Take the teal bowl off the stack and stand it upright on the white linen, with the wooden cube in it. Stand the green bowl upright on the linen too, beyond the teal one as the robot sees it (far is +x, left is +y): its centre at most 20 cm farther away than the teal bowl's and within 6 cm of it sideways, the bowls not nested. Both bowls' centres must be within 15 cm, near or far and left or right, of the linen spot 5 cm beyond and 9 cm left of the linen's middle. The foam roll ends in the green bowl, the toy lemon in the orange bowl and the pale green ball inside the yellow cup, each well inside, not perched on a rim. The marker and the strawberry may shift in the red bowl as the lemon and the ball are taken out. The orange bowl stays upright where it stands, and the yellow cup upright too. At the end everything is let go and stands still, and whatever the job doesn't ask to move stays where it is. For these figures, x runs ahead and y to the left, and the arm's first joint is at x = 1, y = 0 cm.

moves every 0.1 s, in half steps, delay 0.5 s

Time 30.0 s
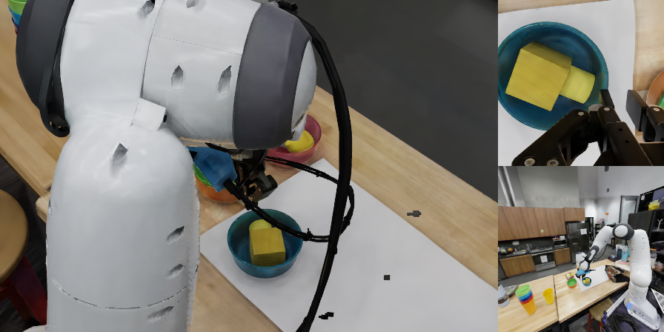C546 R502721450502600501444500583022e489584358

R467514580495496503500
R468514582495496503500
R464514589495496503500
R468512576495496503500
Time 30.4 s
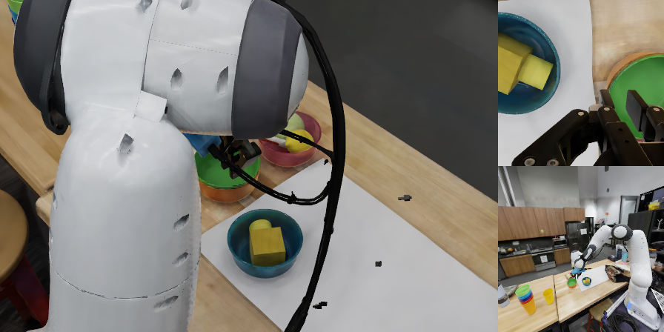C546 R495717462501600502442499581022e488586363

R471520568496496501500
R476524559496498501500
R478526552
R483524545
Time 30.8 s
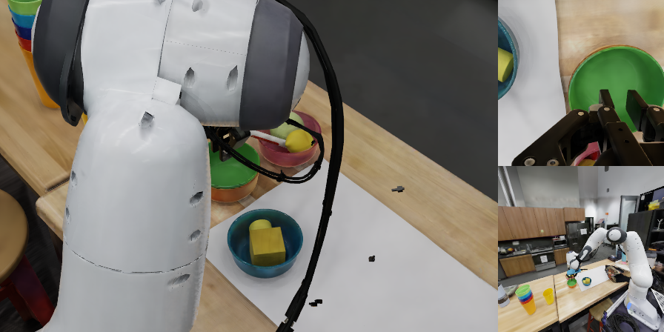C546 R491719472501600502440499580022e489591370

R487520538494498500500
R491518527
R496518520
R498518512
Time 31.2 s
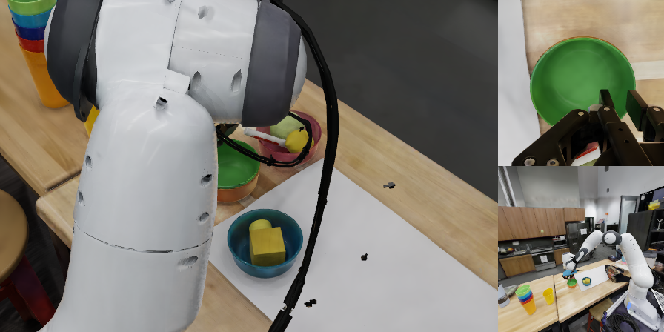C546 R487722481500600502439499579022e489597377

R500518506
R500518506
R498514506
R497508508
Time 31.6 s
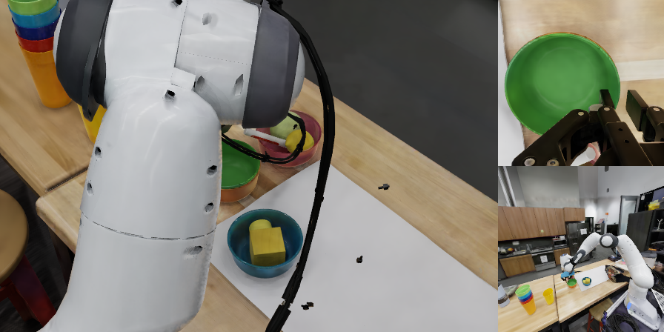C546 R485725485500600501438499579022e489601381

R497504509
R499500510
R499498510
R499498508
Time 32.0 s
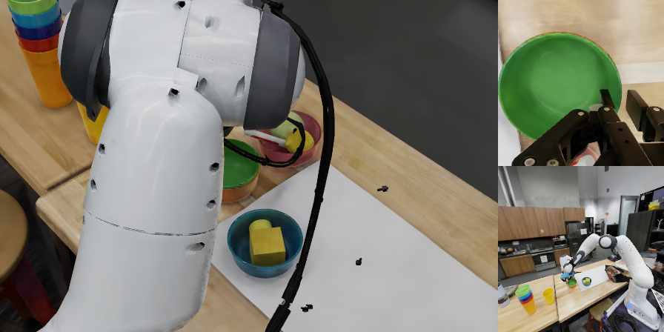C546 R485728484500600500438500579022e490602382

R499500508
R498500506
hold
hold
hold
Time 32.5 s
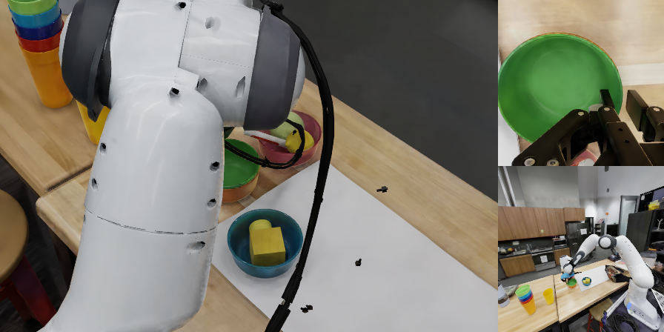C546 R485729485500600500438500579022e490603383

hold
hold
hold
hold
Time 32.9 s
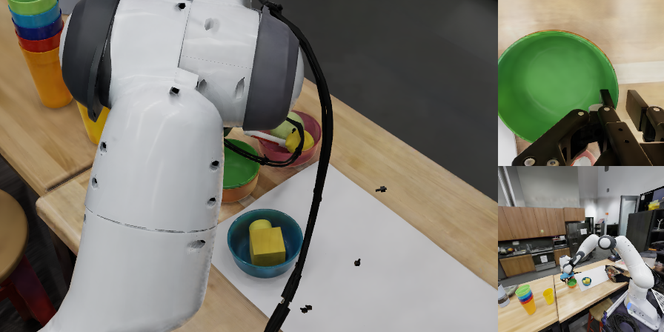C546 R485729486500600500438500579022e489604383

R501500498500500500478
R501500498500500500478
R501500498500500500481
R501500498500500500491
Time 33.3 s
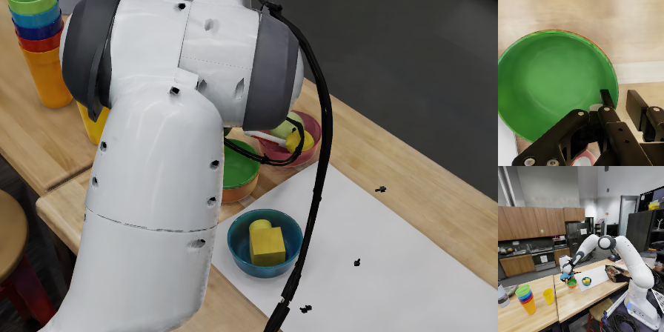C546 R485729486500600499438501579022e489604384

hold
hold
hold
hold
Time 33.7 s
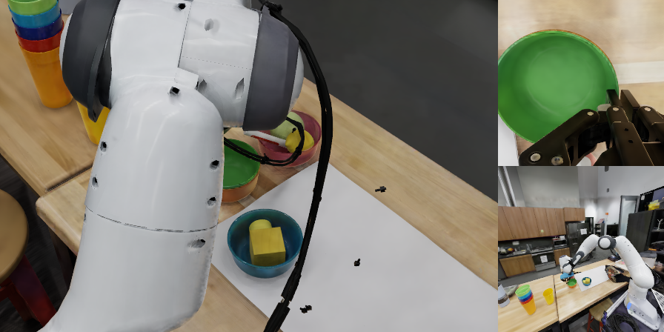C546 R485729486500600499438501579006e489604384

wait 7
R499492496
R499484496
R499472496
R500458494
R500440494
R498428493
R503410491
R506398487501498504498
R534392475501496504498
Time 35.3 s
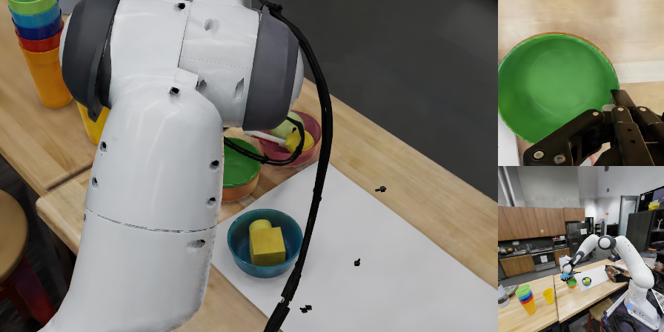C546 R485728486501600499438501579003e489603383

R560392465500494506498
R578420456499492508498
R582448449499492508498
R578472448499492510498
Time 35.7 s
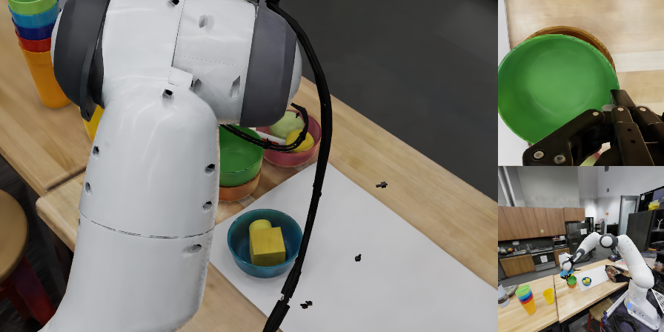C546 R487718486503600500439502579003e489599379

R570498449499492508498
R566514455499490508498
R565524458501490509498
R557540468504492508498
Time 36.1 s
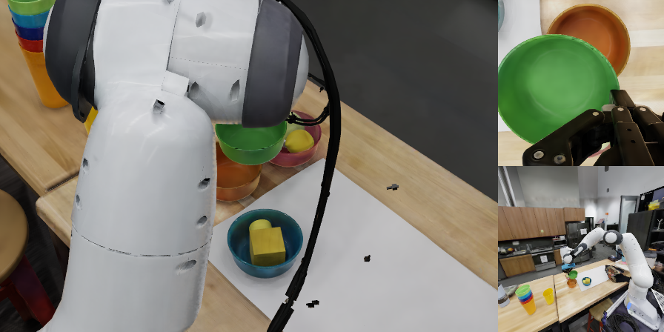C546 R497706483504600500438503578003e490594374

R551554475506492508498
R542562480506492508498
R524550491506494508498
R511552499506494508498
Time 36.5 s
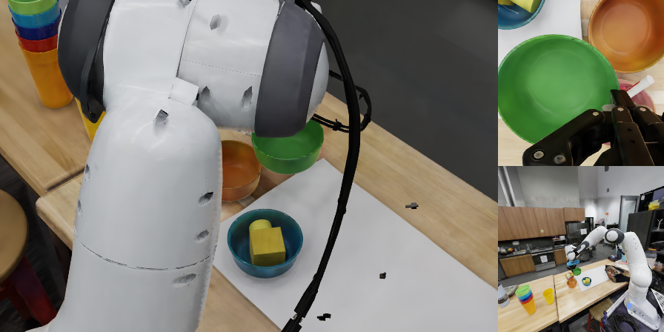C546 R511706476503600498436504577003e494592370

R502548507506494506498
R499546508504494506498
R499544508504494506498
R503538509505496504498
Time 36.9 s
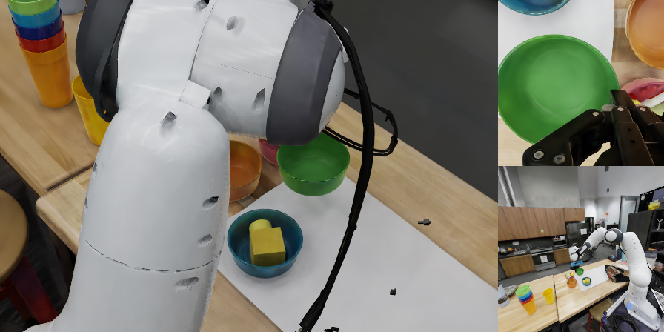C546 R522715471503600497434504575003e497593370

R503530511505496504498
R501524511505496504498
R499522510506496502498
R500520513506496502498
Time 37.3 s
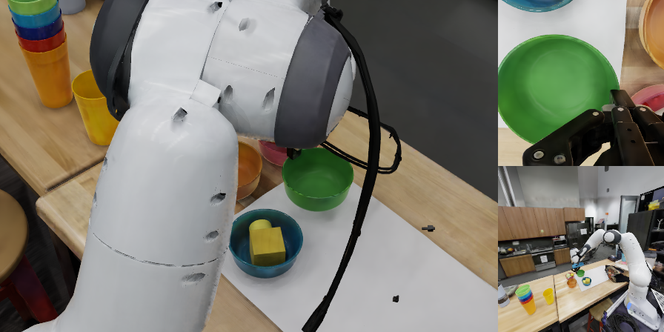C546 R522721470502600497433503574003e499595372

R501522511506496502498
R501518511504496501498
R499512508504494501498
R499508510504494501498
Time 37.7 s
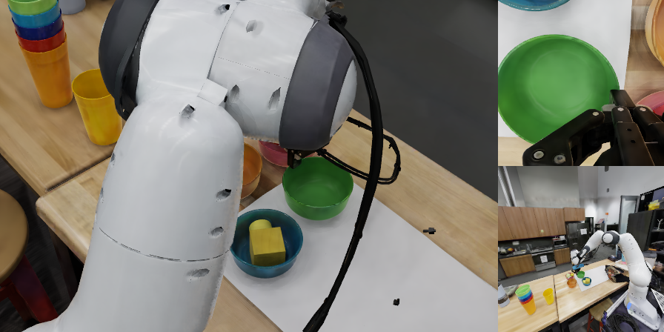C546 R523725470501600497433503574003e500597373

R501504511504494501498
R501502511504496501498
R501502511504496501498
R501502511
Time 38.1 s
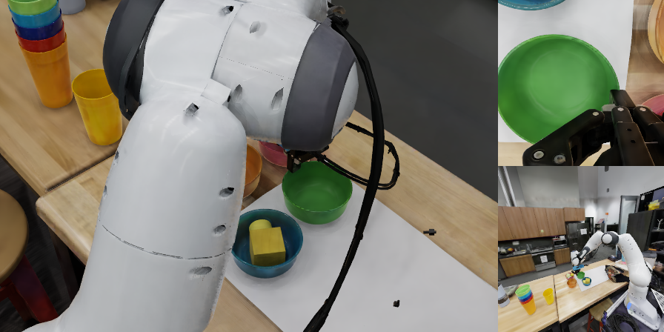C546 R523728470501600498433502575003e500598374

R499502508
R500502506
R499500504
R499500504
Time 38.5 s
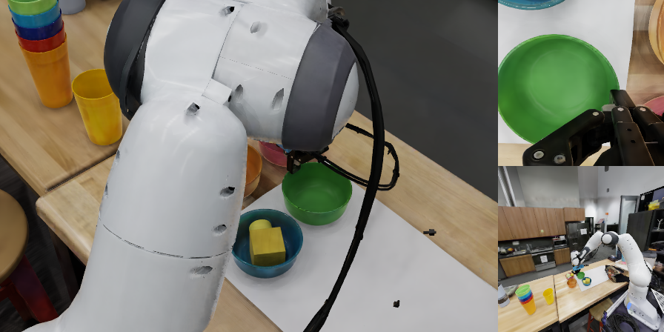C546 R523728470500600498432502574003e501598374

R499500504
hold
hold
hold
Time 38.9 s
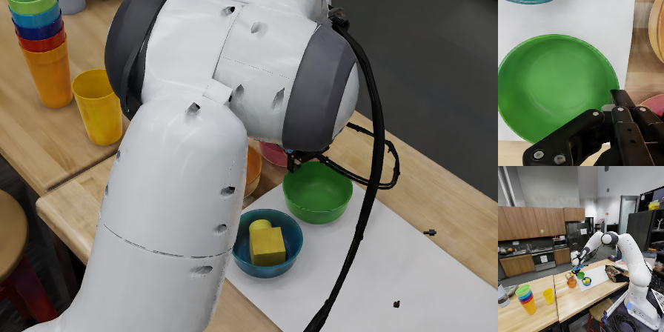C546 R523728471501600499431501573003e501598375

hold
hold
hold
R498500499500500500520
R498500499500500500520
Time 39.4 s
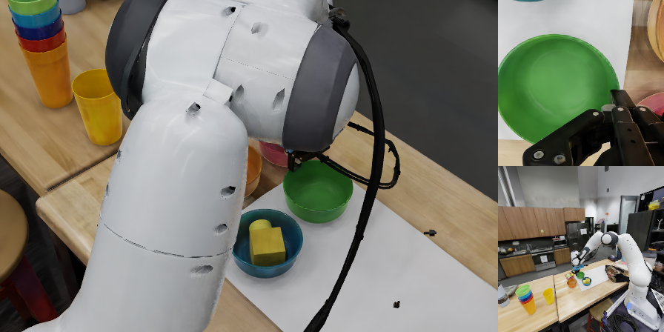C546 R523728471500600499432501573003e501598375

R498500499500500500518
R501500498500500500508
hold
hold
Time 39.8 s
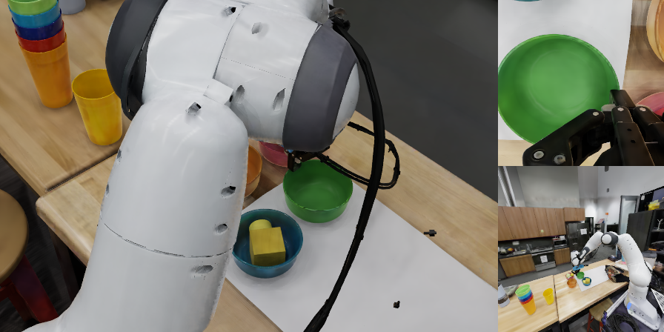C546 R523728471500600499432500573004e501598375

hold
hold
hold
hold
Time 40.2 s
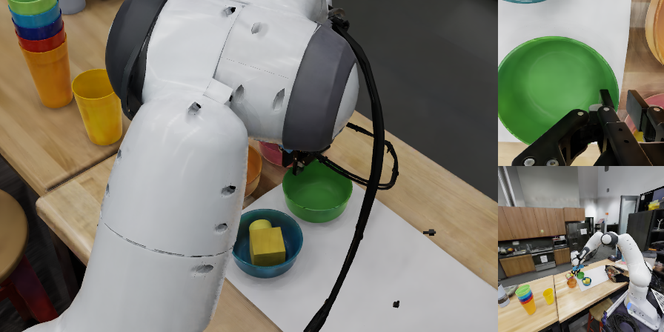C546 R522729471500600499432500573022e501598375

hold
R500486500
R500474500
R497454491502488501500
R492434478502476501500
R483432456501464503523
R474438434499456504523
R468452420498452506521
R466464413498450506511
R467474411498450506500
R466480413501450504500
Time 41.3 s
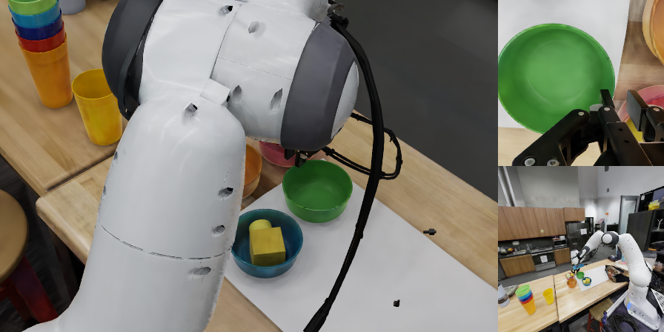C546 R523723473500600502425499566024e500596372

R467484417501450504500
R468488420503448503500
R468490420503448503500
R470492420503450503500
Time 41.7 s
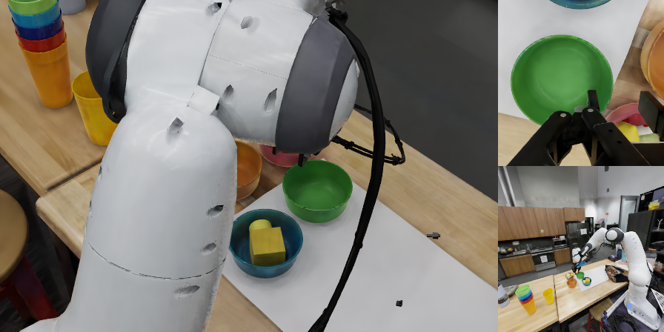C546 R520718466497600502412496548045e499591366

R477492437502464501500
R479494442502470501500
R479494449502472501500
R481496449502474501500
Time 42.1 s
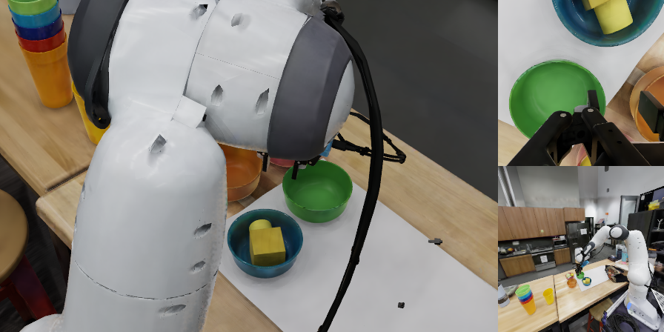C546 R516717456493600501403493524045e497586360

R484496454500478500500
R489494463501484498500
R489496469501488498500
R491498472503490499500
